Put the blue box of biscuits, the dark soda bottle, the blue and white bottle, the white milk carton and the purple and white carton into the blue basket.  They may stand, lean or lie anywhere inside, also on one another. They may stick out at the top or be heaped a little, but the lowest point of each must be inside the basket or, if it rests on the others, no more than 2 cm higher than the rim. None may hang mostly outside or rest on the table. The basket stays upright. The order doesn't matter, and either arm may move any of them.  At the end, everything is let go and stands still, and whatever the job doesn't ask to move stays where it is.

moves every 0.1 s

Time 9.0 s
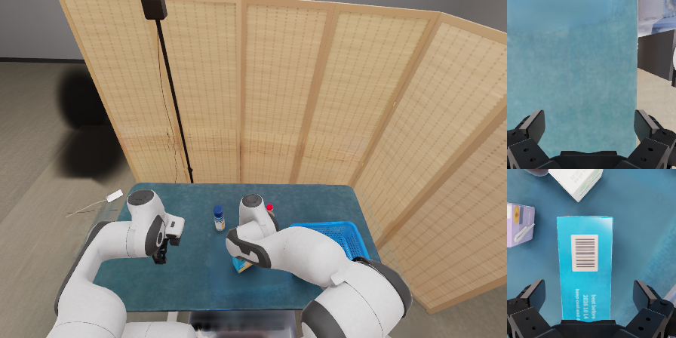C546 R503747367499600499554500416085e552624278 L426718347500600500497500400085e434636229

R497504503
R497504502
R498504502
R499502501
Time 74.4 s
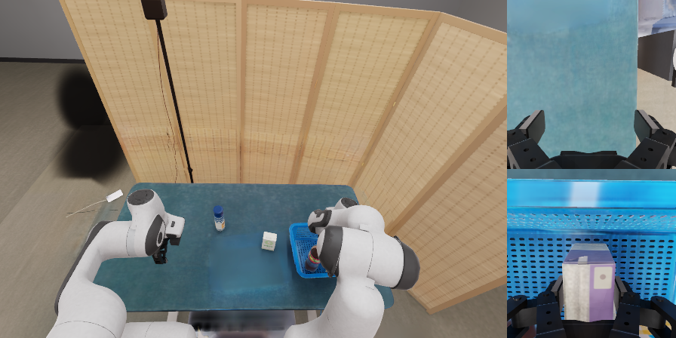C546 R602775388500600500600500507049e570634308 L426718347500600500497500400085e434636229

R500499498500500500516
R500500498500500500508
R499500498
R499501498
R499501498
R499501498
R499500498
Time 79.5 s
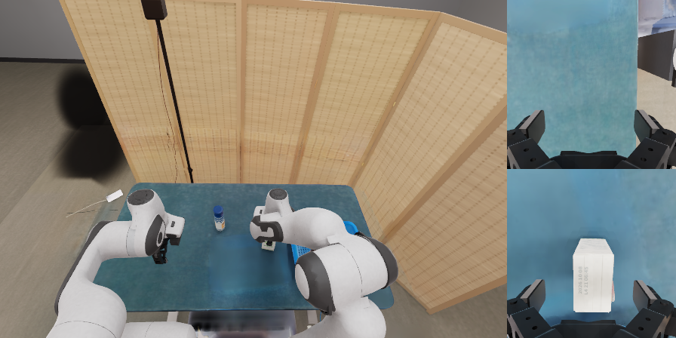C546 R529763387500600500518500598085e554628298 L426718347500600500497500400085e434636229

R500500504
R500499503
R500499502
hold
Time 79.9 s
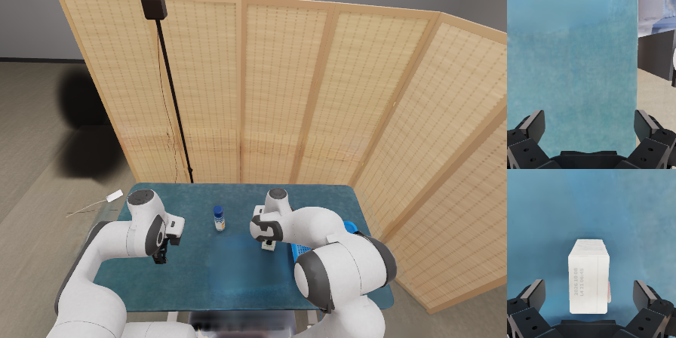C546 R529763388500600500519500598085e554629299 L426718347500600500497500400085e434636229

hold
hold
hold
R502503498500500500485
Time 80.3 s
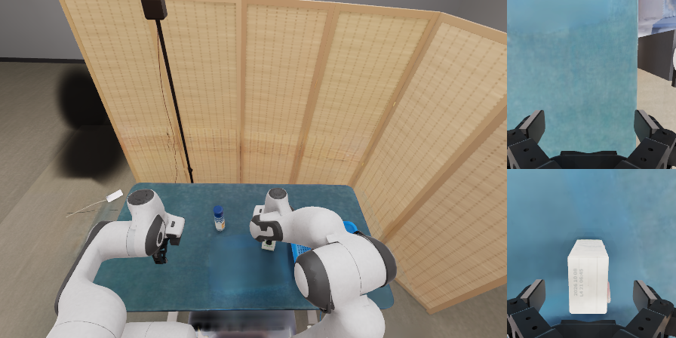C546 R529763388500600500519500598083e554629299 L426718347500600500497500400085e434636229

R503507497499500500485
R502519497500500500488
R502529498
R501529499
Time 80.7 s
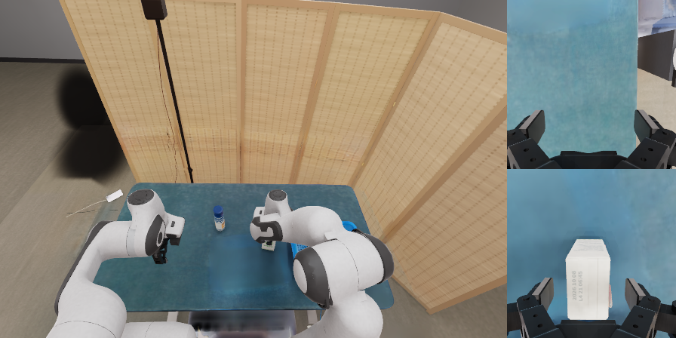C546 R529767388501600500519500598070e553630301 L426718347500600500497500400085e434636229

R500526498
R500516498500500500460
R500507499500500500460
R500501500501500501460
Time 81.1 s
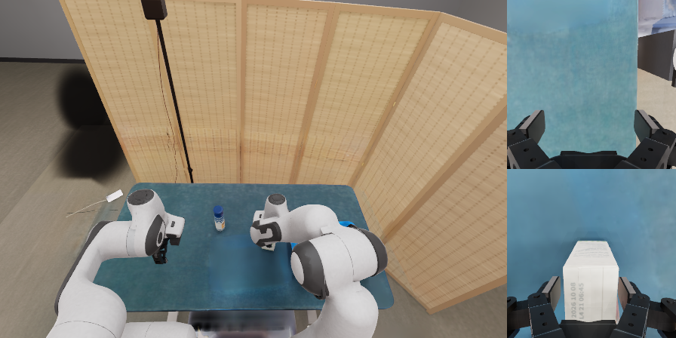C546 R529773388501600498519501598052e553632306 L426718347500600500497500400085e434636229

R500498501501500501460
R500498501501500501460
R500499500501500501462
R500499500501500501463
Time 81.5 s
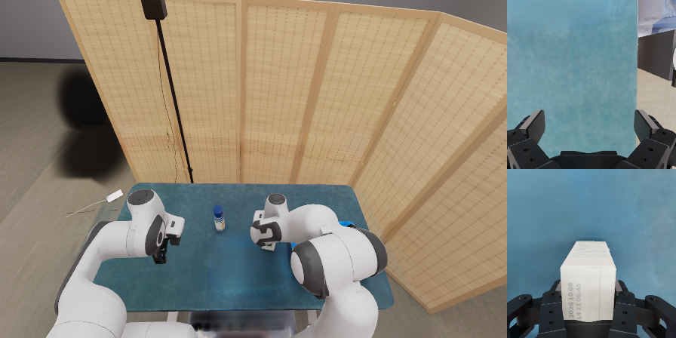C546 R529773388501600499519501598037e553632306 L426718347500600500497500400085e434636229

R500499500501500501463
hold
hold
hold
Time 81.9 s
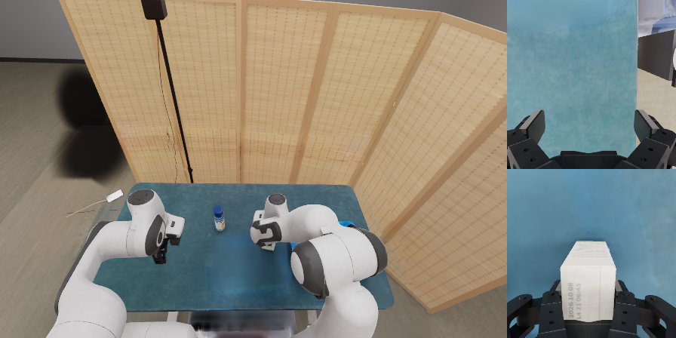C546 R529773388501600499519501598037e553632306 L426718347500600500497500400085e434636229

hold
hold
hold
hold
